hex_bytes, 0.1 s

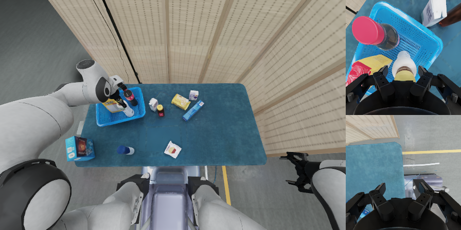R 515 536 -52, 0 100 0, -5 0 -100, 85. L -345 657 348, 1 100 -1, 72 -1 -70, 77. Camera 841, 1 93 37, 100 -1 0

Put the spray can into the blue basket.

8008008008008008000027F88057AE7EA804800004
